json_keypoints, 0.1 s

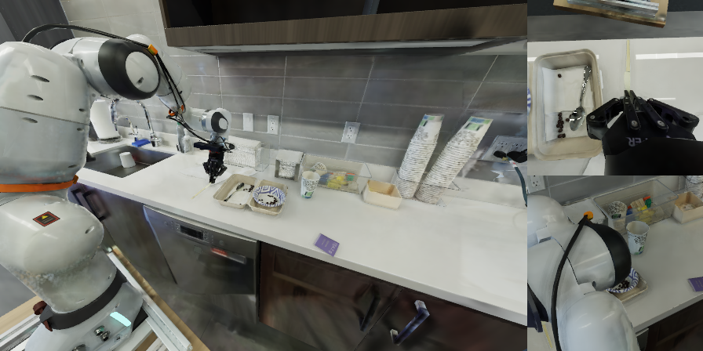R 506 137 53, -43 -10 -89, -19 98 -2, 9. Camera 35 -461 492, 74 47 -49, 55 -84 3
{"arm": {"points": [558.5, 148.7, 160.5, 509.0, 122.6, 53.3, 503.5, 150.6, 52.8]}}

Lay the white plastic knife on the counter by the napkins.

{"arm": {"points": [553.8, 156.2, 144.0, 504.4, 136.0, 36.1, 500.5, 155.7, 36.1]}}
